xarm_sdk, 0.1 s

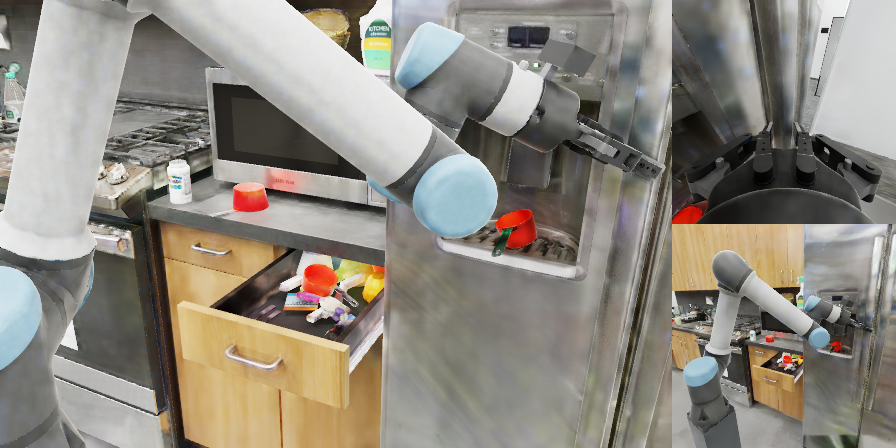R 539 -481 305, 48 -77 -42, -85 -53 1, 31. Camera -221 -554 496, 78 51 -37, 55 -84 0
arm.set_servo_cartesian([538.8, -481.1, 305.2, 178.9, -65.2, -57.1])
arm.set_gripper_position(310)

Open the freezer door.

arm.set_servo_cartesian([532.5, -481.3, 304.5, 178.8, -65.2, -58.0])
arm.set_gripper_position(311)
